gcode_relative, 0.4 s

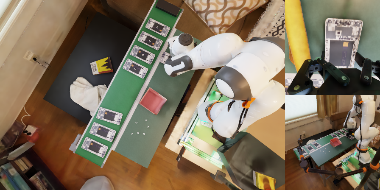R 377 -180 298, -1 1 -100, -13 99 1, 79. Camera 374 217 1407, 5 -8 -100, -85 -52 0

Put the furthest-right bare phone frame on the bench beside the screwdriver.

G91 G1 X-0.2 Y0.2 Z-3.9 A0.0 B0.0 C0.0 S39.3
